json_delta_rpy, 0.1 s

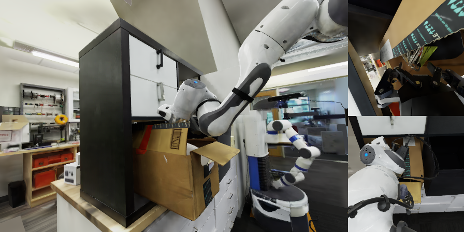R 779 20 248, 66 -29 -69, -59 38 -72, 85. Camera 367 522 356, 57 -82 6, -82 -57 -5

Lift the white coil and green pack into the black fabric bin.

{"arm": {"position": {"x": -0.1, "y": 0.7, "z": 0.0}}}
